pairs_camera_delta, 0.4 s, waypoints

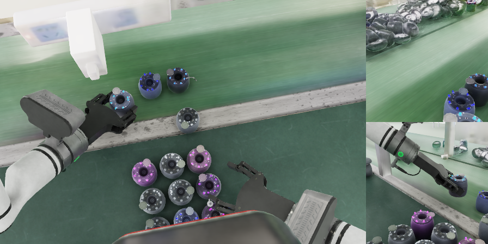R 80 115 684, -73 -30 62, 53 -81 24, 64. L -131 -36 762, 43 -48 77, 84 53 -15, 51. Camera 783, 0 -29 -96

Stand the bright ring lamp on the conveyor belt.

R: position x=+3 y=+44 z=-3 rotation rx=+0.6 ry=-1.1 rz=-0.3 grip=+1 | L: position x=-11 y=-26 z=+28 rotation rx=+0.2 ry=+0.6 rz=-0.6 grip=-10
